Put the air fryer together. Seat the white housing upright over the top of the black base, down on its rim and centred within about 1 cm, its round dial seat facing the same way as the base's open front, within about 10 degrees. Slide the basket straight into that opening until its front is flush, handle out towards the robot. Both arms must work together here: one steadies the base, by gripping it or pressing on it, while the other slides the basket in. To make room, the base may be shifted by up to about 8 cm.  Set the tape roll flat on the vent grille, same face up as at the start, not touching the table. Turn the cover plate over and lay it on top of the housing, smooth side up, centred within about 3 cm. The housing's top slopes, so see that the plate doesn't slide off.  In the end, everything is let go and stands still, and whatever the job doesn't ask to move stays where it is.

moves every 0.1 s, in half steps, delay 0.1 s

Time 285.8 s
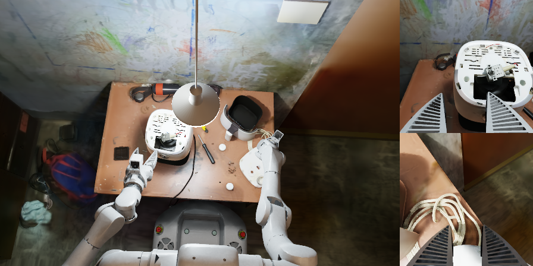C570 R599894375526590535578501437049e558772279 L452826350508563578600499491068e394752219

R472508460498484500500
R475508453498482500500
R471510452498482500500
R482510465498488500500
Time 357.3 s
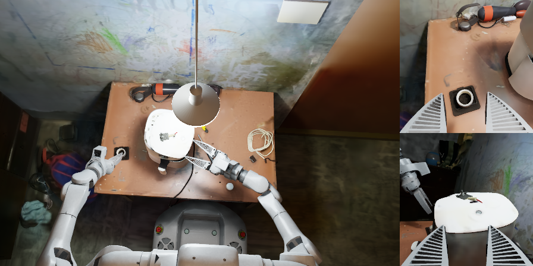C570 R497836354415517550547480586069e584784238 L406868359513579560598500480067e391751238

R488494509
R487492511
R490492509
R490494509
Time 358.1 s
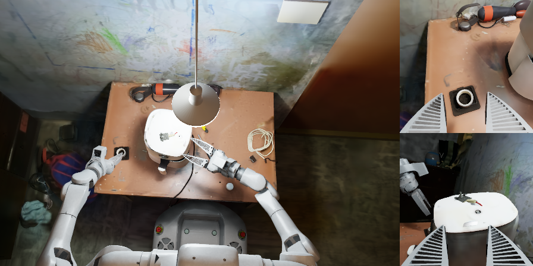C570 R494836356415517550547480586069e582784240 L406868359513579560598500480067e391751238

R489492511
R489492511
R490494509
R494494506
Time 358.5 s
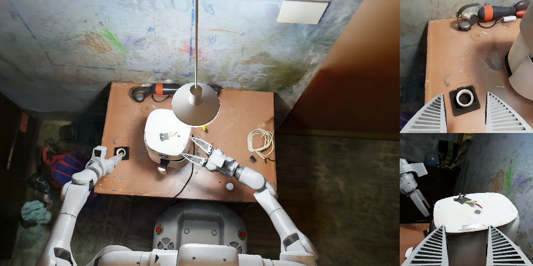C570 R493835357415517550547480586069e582784241 L406868359513579560598500480067e391751238

R496494504
R496496504
R496496504
R498496504
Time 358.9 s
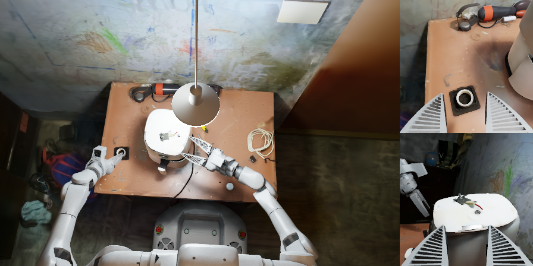C570 R492835357415517550547480586069e582784241 L406868359513579560598500480067e391751238

hold
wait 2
R512496493
R523494485
R541490474
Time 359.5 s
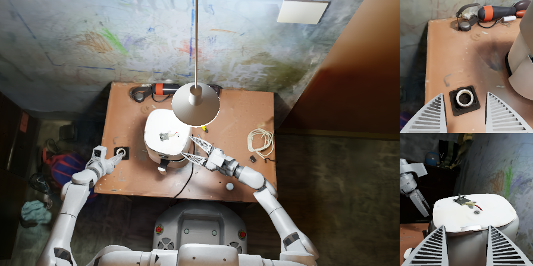C570 R493834357415517550546479586069e583784241 L406868359513579560598500480067e391751238

R550490469
R546492469
R537492474
R529492478
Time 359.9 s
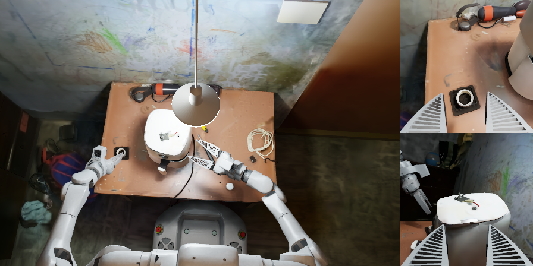C570 R502833352415517550547479586069e588783236 L406868359513579560598500480067e391751238

R523492481
R519492485
R515492487
R513494489
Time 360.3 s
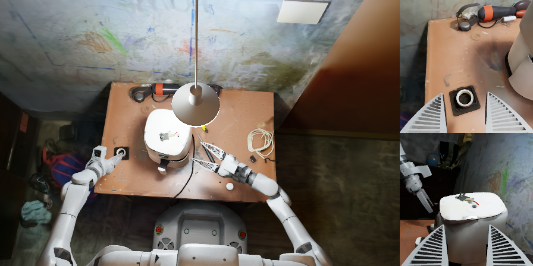C570 R506833350415517550547479586069e591782233 L406868359513579560598500480067e391751238

R512494491
R512492491
R512492491
R512492491
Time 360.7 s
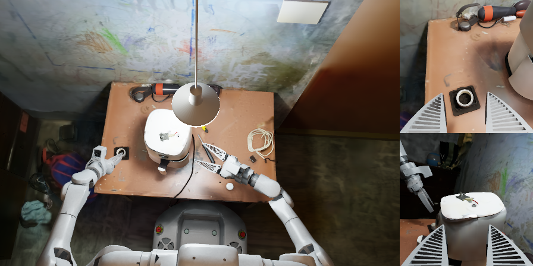C570 R508832348415517550547479586069e593781232 L406868359513579560598500480067e391751238

R508492494
R504494496
R502494498
R502494498
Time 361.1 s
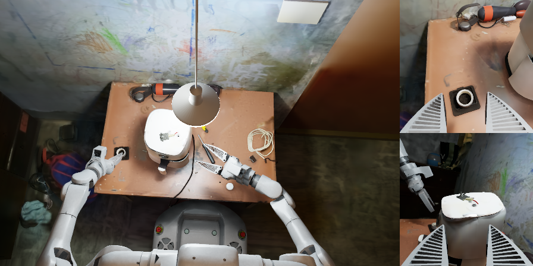C570 R509832348415517550546479586069e594781231 L406868359513579560598500480067e391751238

R502494498
R502494500
R500496500
hold
hold
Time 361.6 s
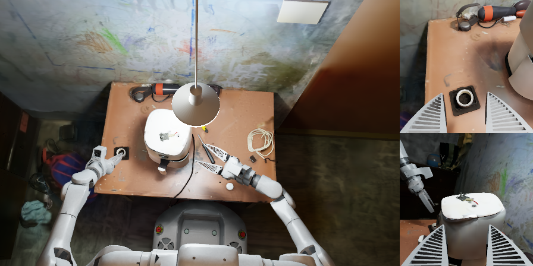C570 R509832347415517550547479586069e594781231 L406868359513579560598500480067e391751238

hold
hold
hold
hold
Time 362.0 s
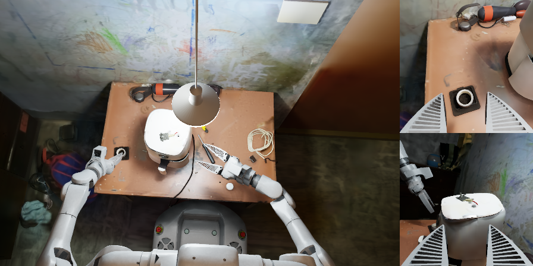C570 R509831347415517550547479586069e594781231 L406868359513579560598500480067e391751238

hold
hold
hold
hold
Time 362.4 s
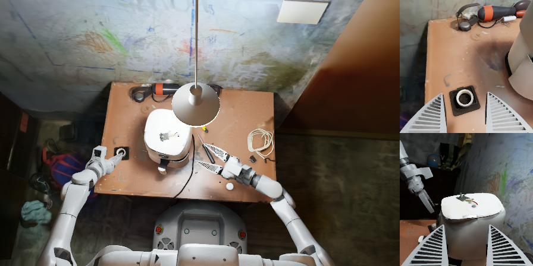C570 R509831347415517550547479586069e594781231 L406868359513579560598500480067e391751238

hold
hold
hold
hold
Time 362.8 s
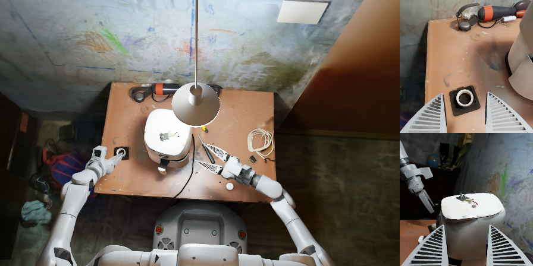C570 R509831347415517550547479586069e594781231 L406868359513579560598500480067e391751238

hold
hold
hold
hold
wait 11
done
